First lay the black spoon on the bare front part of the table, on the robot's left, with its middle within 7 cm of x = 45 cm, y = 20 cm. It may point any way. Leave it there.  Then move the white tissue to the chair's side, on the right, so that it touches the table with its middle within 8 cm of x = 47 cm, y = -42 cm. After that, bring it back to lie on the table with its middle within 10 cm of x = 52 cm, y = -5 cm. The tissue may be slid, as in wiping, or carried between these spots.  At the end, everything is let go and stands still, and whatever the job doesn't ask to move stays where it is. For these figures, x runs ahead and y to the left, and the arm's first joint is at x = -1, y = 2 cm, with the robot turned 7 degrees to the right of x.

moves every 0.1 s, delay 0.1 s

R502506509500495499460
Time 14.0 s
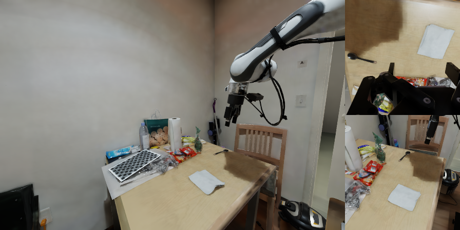C508 R577543406489599512426500432088e623445290

R505511518500491499460
R509521536500484498460
R511529551499479498461
R512538568499473497471
R513544579499469496480
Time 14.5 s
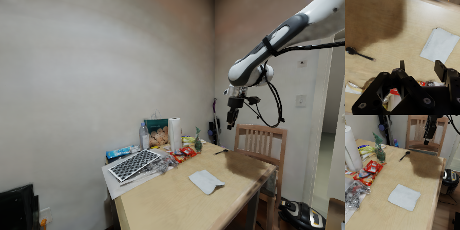C508 R580548413489599510438501421052e619446298

R513549587499466494490
R514551591499463494500
R515552593499462494500
R516552592498461494500
R515553588497461495500
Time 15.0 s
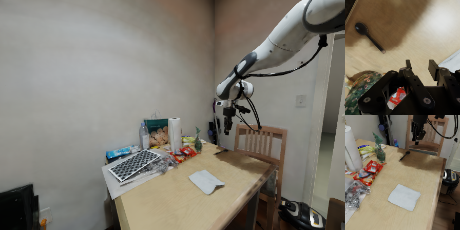C508 R587566440493600506477504403037e605456325

R513555586497462495500
R511560579497465497500
R509565573497467497500
R506565558497472498500
R504563546497476498500
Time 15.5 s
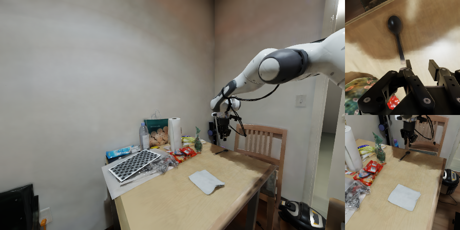C508 R594590468499600502525502403037e601481352

R501550531498483499500
R500537521498488500500
R499519513499493500500
R499506509499495500500
R500498506499497500500
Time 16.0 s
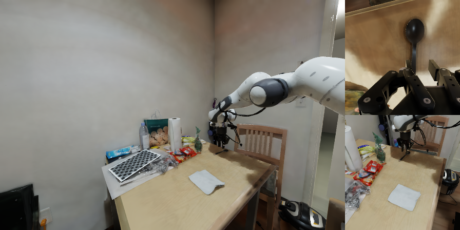C508 R594605475500600501538501408037e602497361

R500496504
R501497502
R502499501
R502501501
R501502501
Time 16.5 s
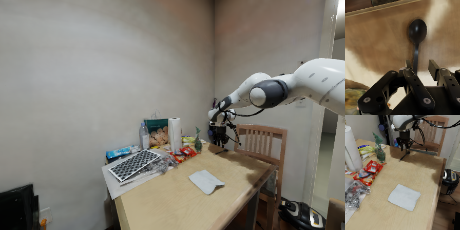C508 R594604476500600501540500408037e602498362

R500502501
hold
hold
hold
hold
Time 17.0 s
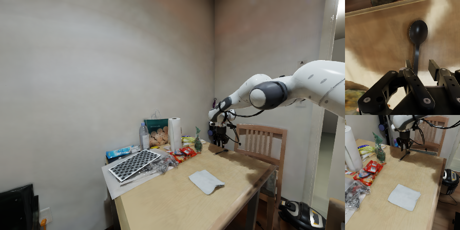C508 R594605476500600500541500409037e603500363

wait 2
R501507497500499500500
R501515495
R501521495500497500500
R501525495500496500500
R501524497501496500500
R501522500502497501500
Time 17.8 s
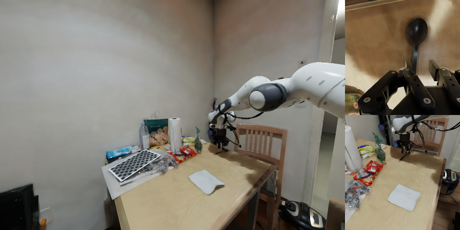C508 R594610474500600498543498410037e602502363

R501517502503498501500
R501512502503499501500
R501508503
R500505502
R500504502
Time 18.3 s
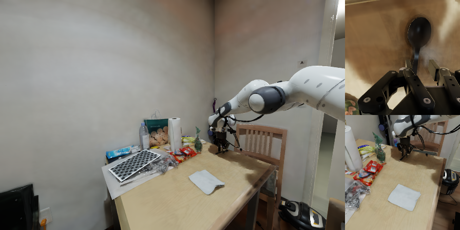C508 R594615474500600498545498411037e603504364

R500504502
R501503502
R501503502
R501503502
R501503501
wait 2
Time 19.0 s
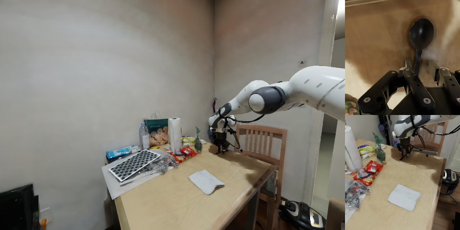C508 R595616475500600500545500411037e603504364

R499499499
R499498499
R499497499
R499497499
R499497499
R499497499
R500498499
R500499498
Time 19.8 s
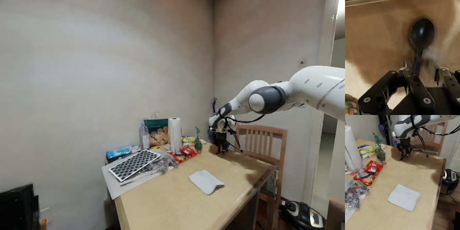C508 R594616475500600500545500411037e603504364

R500500498
hold
hold
hold
hold
R500499500500500500463
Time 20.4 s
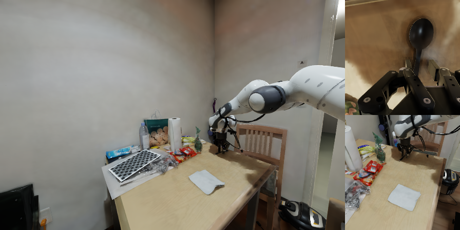C508 R595616475500600500545500411037e603504364

R500499500500500500463
R500500500500500500465
R500500499500500500475
R500500499500500500485
R500500500500500500491
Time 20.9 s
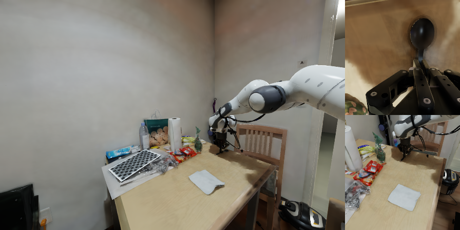C508 R595616475500600500545500411009e603503364

R499500500500500500491
R499500500500500500491
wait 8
R500492500
R500483500
R498467496
R496454491
R484447471
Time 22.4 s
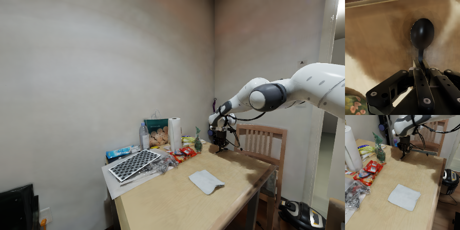C508 R593610475499600502545502411009e602498361

R475445454
R462460432497500498491
R455475417498501497491
R453489410499502497491
R454497407500502497491
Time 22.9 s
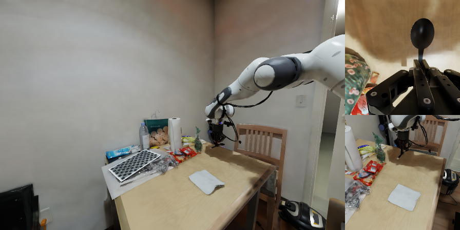C508 R578596459497600499547501412009e598481351

R456499408501502497491
R457497411502502497491
R456495414502502497491
R455493416503502498491
R454492419503502498491
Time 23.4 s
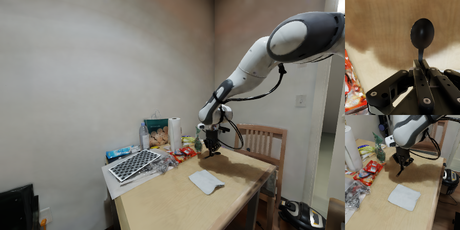C508 R555597422499600497547498412009e592465333

R453492421503502499491
R452492423503502499491
R452493425503502499491
R451493427504502499491
R450493428504503500491
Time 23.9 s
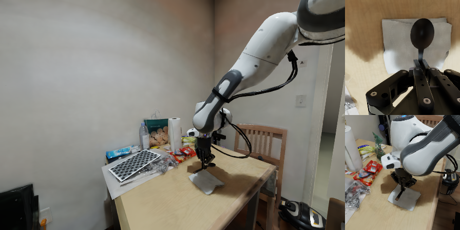C508 R536597392500600497547497412009e590458320

R448493429504503500491
R447493430504502500491
R447494433504502500491
R447495435503502500491
R451505444503503500491
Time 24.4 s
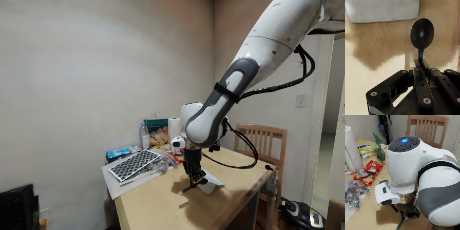C508 R516596361500600497547497412009e587455309

R455514452503503501491
R465529468503502501491
R472542481503502500491
R480546495503502500491
R484546504503502500491
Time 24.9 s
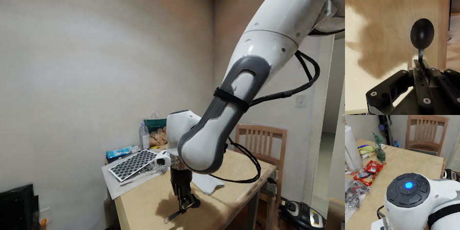C508 R504603340500600498547498412008e581457306

R485536509503502501491
R484527511503502501491
R484517512502502501491
R484510512502502501491
R484506511502502501491
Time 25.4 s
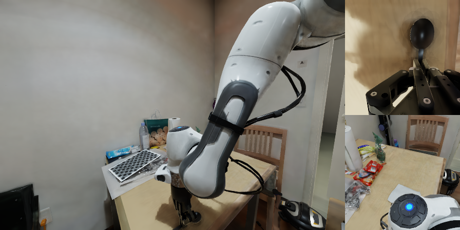C508 R504614339501600498547498412008e574462309

R485504511503502501491
R486503511503502501491
R486503510502502501491
R487503510
R487503510
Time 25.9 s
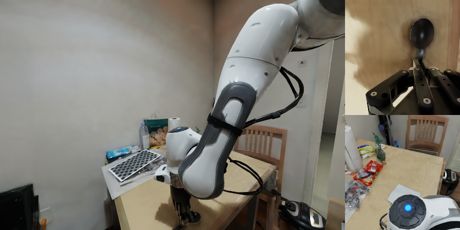C508 R503615339500600498546498411008e573463309

R489504509
R492504507
R496503505
R499501502
hold
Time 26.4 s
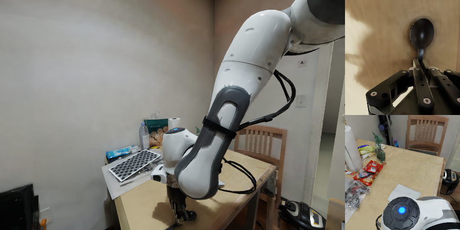C508 R500616342500600500545500411008e571465310

R502500499
R502500499
R502500499
R502500499
R502499499
R502499499
R502500499
R502500499
R502499499500500500514
R502499499500500500514
R502500499500500500514
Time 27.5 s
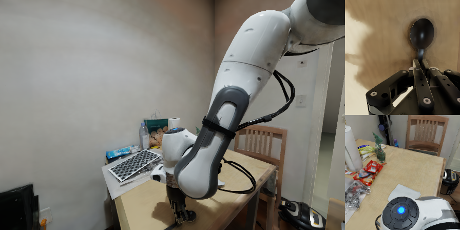C508 R500616342500600500545500411012e571465310

R501499500500500500505
hold
R499498501
R499498501
R499498501
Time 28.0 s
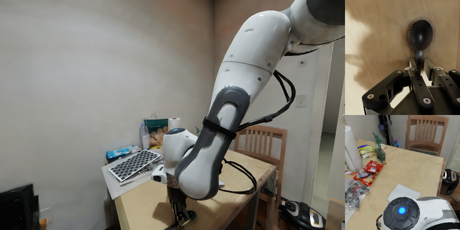C508 R500616342500600500545500411021e571465310

R499498501
R500498500
hold
R500492500
R500486500
R501475500
R503467500500502499500
R510458503499508498500
R516452507499514498500
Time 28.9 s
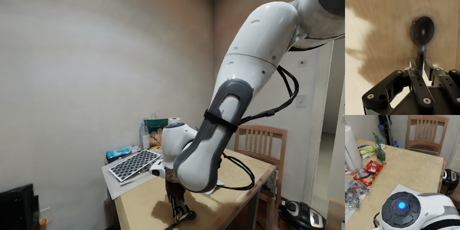C508 R498610343498600501544502410021e575462309

R527456520499521498500
R536463530498525498500
R544478538498530498500
R547491542497534499500
R546500542497538499500
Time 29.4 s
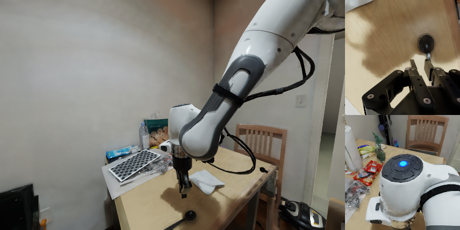C508 R507596356499600503517503402021e584455307

R544504541496540499500
R541505541497541500500
R539505542497541500500
R537505542497541500500
R536506543497541500500
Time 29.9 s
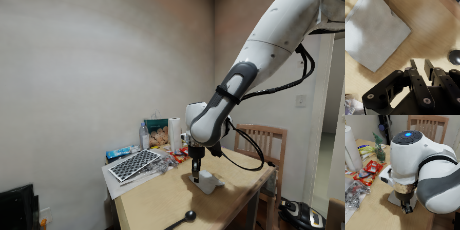C508 R525596375500600503467502406021e588455311

R532508540497539500500
R528508539497537500500
R520508534497534500500
R515508530497531500500
R509508522497526500500
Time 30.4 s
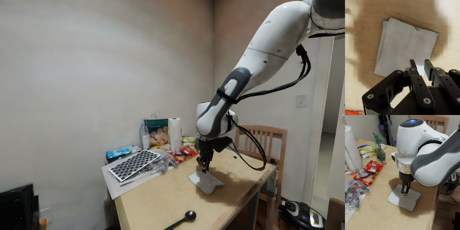C508 R539597391499600503427501432021e590456315

R506507516497522499500
R501506509497514499500
R497505504496508499500
R495505501496504500500
R495505500496503500500
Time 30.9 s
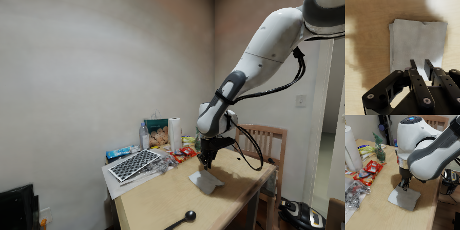C508 R542597396500600503414501449021e589457317

R496505500497502499500
R496504500497501499500
R496504501
R496503501
R498502500
